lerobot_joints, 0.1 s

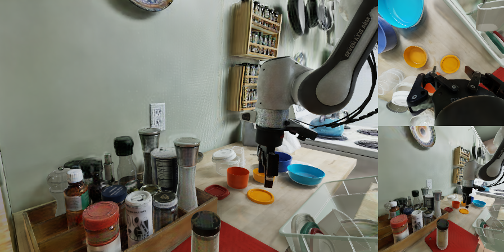R joints 5 0 28 -154 -3 155 -5, 346 225 55, 2 -1 -100, -64 77 -2, 87. Camera 79 774 332, 73 -66 -20, -67 -74 1
{"j1.pos": 5.4, "j2.pos": -0.2, "j3.pos": 27.9, "j4.pos": -154.3, "j5.pos": -2.9, "j6.pos": 155.3, "j7.pos": -4.6, "grip.pos": 100}

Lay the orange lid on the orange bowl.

{"j1.pos": 5.4, "j2.pos": 4.1, "j3.pos": 27.7, "j4.pos": -153.2, "j5.pos": -5.8, "j6.pos": 157.6, "j7.pos": -2.1, "grip.pos": 100}
